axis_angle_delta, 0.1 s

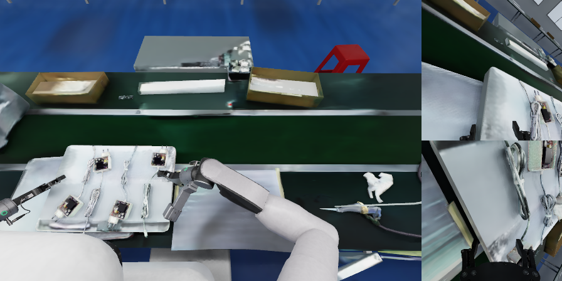R 353 46 97, 22 60 -77, 24 73 64, 70. L 345 482 100, 77 -31 -56, 8 -82 56, 70. Camera 111 -118 793, 52 0 -85, 0 -100 1

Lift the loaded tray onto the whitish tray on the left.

right position: -0.8 5.4 1.9; rotation: 0.82 -0.11 0.56 4.4
left position: -0.4 1.5 0.9; rotation: -0.82 -0.49 -0.32 2.9; gripper: 7.0
